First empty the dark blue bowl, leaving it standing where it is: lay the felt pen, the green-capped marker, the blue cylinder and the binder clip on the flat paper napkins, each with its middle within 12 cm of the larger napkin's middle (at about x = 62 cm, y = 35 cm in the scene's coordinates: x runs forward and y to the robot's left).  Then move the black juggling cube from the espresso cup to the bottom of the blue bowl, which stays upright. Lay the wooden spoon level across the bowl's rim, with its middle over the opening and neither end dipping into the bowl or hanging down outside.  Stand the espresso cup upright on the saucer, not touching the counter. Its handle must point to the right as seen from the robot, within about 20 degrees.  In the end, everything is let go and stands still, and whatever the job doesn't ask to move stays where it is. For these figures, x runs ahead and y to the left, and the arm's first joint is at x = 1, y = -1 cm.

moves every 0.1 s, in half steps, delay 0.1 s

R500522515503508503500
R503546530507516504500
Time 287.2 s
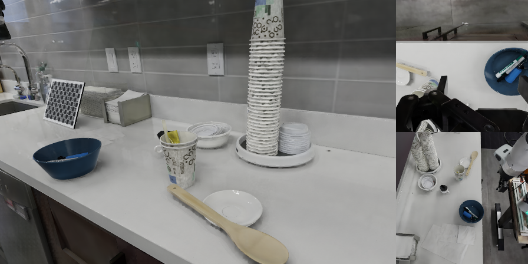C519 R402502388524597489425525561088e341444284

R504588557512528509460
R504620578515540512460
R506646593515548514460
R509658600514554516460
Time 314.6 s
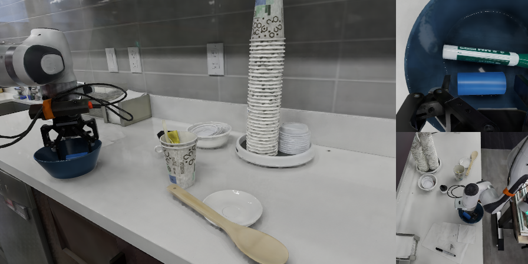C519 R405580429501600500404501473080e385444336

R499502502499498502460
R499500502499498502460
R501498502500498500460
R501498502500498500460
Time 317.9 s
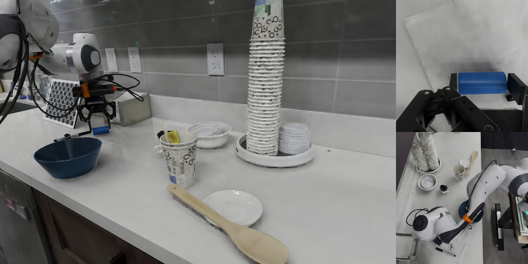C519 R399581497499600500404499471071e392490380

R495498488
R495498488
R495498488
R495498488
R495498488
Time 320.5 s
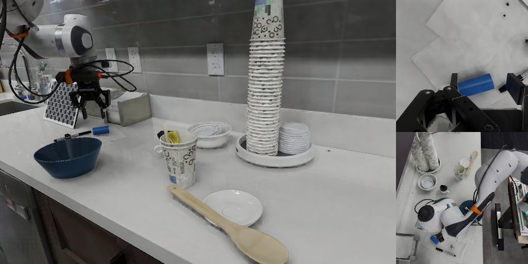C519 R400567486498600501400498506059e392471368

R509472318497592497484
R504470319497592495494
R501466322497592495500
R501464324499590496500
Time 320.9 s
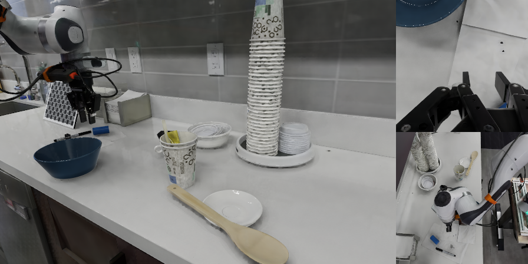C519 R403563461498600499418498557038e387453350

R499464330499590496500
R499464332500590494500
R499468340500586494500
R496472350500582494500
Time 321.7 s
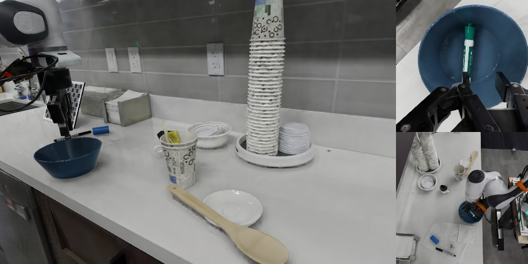C519 R405559423499600500481500598038e369438323

R491504494
R493496504
R494494507
R492494508
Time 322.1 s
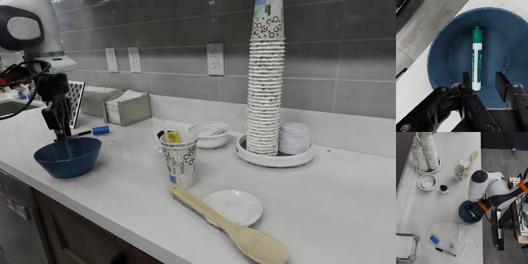C519 R405561420499600500486500599038e367438322

R492494508
R494496507
R497496505
R501498504
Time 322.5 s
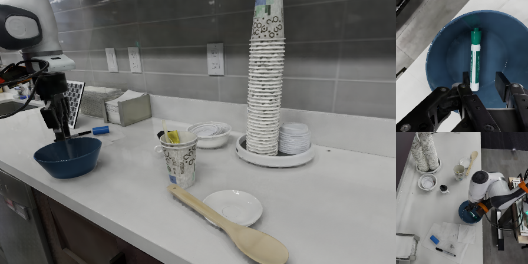C519 R404560421499600500485499599038e367438321

hold
hold
hold
hold
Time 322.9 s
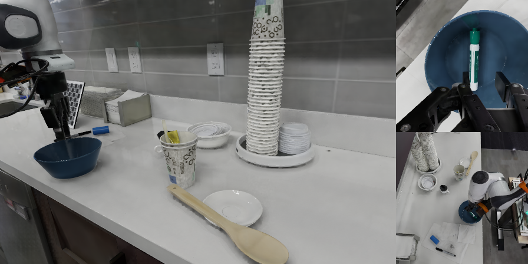C519 R404560421500600501485499599038e367438322

hold
R502522501
R505544503
R507574504
R509596506
R507604506
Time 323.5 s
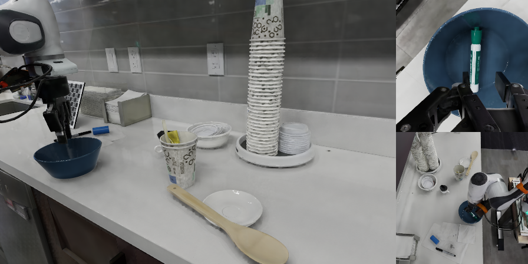C519 R405566421500600500482500598038e370439325

R503600505
R499578504
R499558502
R499542502
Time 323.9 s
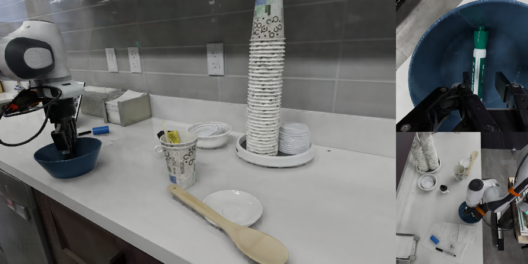C519 R405577422499600499482501598038e376441331

R500534500
R501524496
R502518494
R502512494
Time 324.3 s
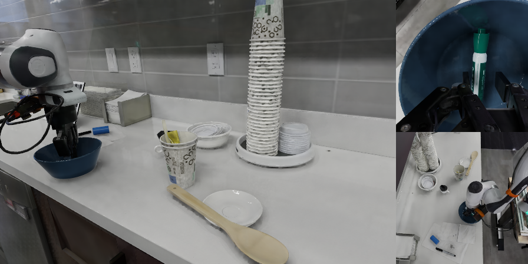C519 R405581422498600499482500598038e379442333

R502510494
R502510494
R502510494
R499506496
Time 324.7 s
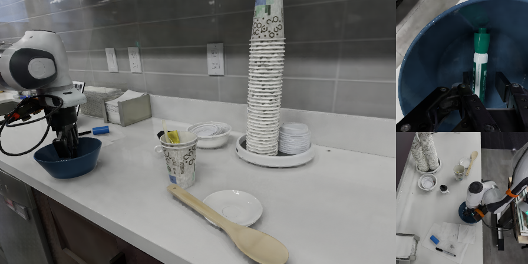C519 R405581422499600500483500599038e379442334

hold
R498500501500500500463
R497498503500500500463
R498498501500500500465
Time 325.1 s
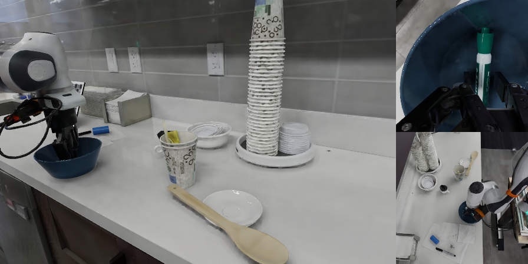C519 R405582421499600500484500599030e379442334

R499498502500500500476
R499498502500500500484
R500498500498500499484
R500498500500500500484
hold
R500470500
R500444500
R498394506498498499490
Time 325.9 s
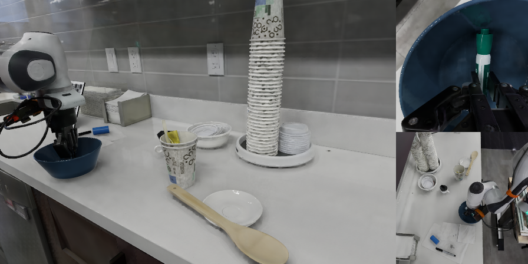C519 R405581422500600500484500599017e378442333

R493354511498496501490
R480358559499482502490
R468382603499468502490
R459432646499458504490
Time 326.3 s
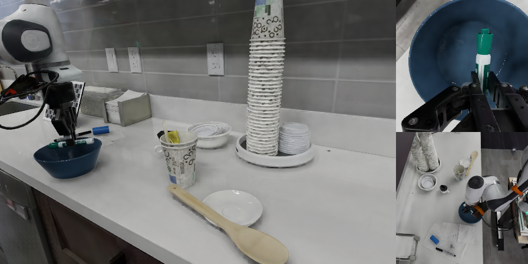C519 R406564427502600501482500598017e373440329

R459474671496454507490
R464504689494450507490
R470520699494450509490
R476538701494452509490
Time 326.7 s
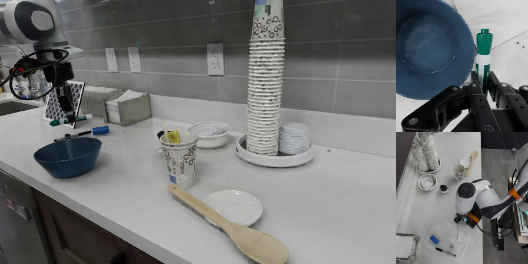C519 R399556452504600502459500591017e378446341

R478550699494454509490
R486578654494466509490
R492602608494476509490
R503614561494484507490
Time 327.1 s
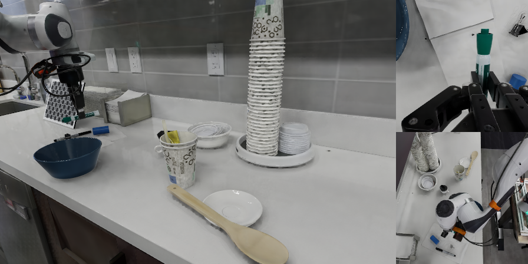C519 R395562473503600502445500583017e386457358

R508614531497490505490
R509590521499492504490
R509568515501494502490
R507546512501494502490
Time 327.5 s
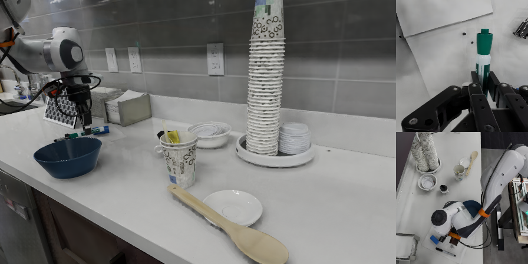C519 R395578478501600499442501582017e389467366

R505534512
R506522510
R504514509
R503506503501496502519
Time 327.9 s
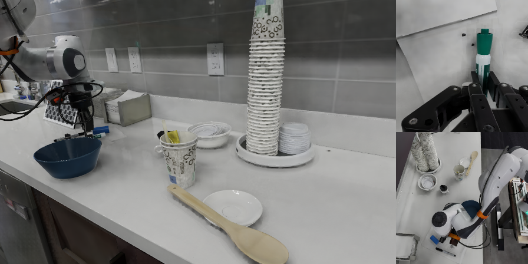C519 R395583478500600499442501581017e390469368

R503502497502496501519
R503502497500496500519
R503502495499496502510
R503502495
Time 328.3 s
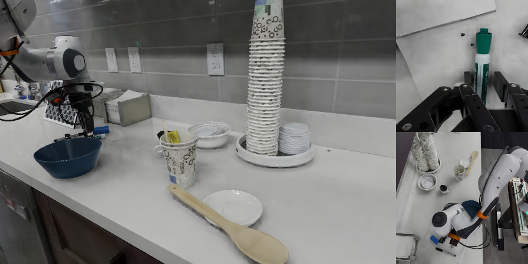C519 R395583478500600500442501581035e390470368

R503502495
R503502495
R504502493
R503502495
R503502495
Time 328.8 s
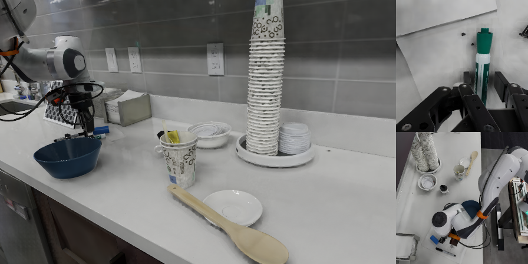C519 R395584478501600499441501581036e390470368

R499502496
R497500495
R497500497
R497500497
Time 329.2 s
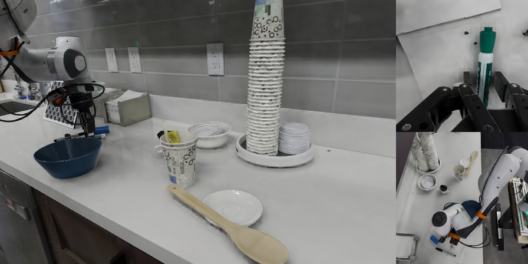C519 R395584478501600499440501580036e390470368

hold
hold
hold
hold
